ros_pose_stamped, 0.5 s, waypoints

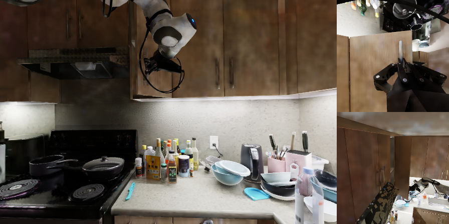R 705 112 707, 44 82 -36, -88 47 1, 12. Camera 11 -293 484, 92 38 0, 38 -92 -1
pose: {position: {x: 0.7053, y: 0.1119, z: 0.7069}, orientation: {x: -0.423, y: 0.709, z: 0.294, w: 0.482}}
gripper: {position: 0.0120}

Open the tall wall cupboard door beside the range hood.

pose: {position: {x: 0.7052, y: 0.0596, z: 0.7058}, orientation: {x: -0.444, y: 0.688, z: 0.315, w: 0.480}}
gripper: {position: 0.0000}
